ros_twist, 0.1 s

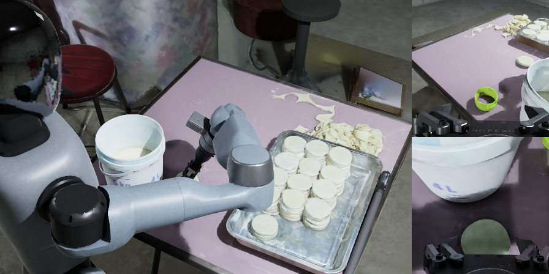R 456 83 32, -20 39 -90, 89 46 0, 85. L 302 441 248, 75 -33 -57, -40 -92 0, 103. Camera -224 -858 1243, 46 58 -67, 78 -63 0

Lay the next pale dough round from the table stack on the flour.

right_twist: {linear: {x: -0.004, y: 0.003, z: -0.025}, angular: {x: 0.00, y: 0.00, z: 0.00}}
right_gripper: {position: 0.085}
left_twist: {linear: {x: 0.000, y: 0.000, z: 0.000}, angular: {x: 0.00, y: 0.00, z: 0.00}}
left_gripper: {position: 0.103}
